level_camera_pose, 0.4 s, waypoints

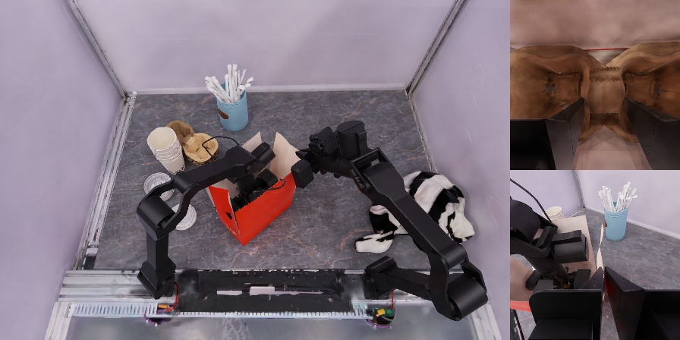R 93 715 446, -65 52 55, 71 15 69, 1. L -40 927 390, 12 98 -12, -76 1 -65, 47. Camera 971, -3 87 49, 100 4 0
R523679362435552555571515569001 L490732347512598488424501435047

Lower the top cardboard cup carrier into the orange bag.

R523679362435552555571515569000 L489722352513599497427508432048
